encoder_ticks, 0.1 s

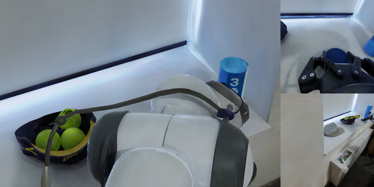R joints -32 60 -4 -83 120 143 38, 705 -400 11, 88 1 -48, 1 -100 -1, 77. Camera -123 -2 919, 73 -24 -64, -32 -95 0
1688,2734,2002,1101,3416,3673,2480,77

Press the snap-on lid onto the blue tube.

1682,2608,1998,994,3383,3674,2509,37
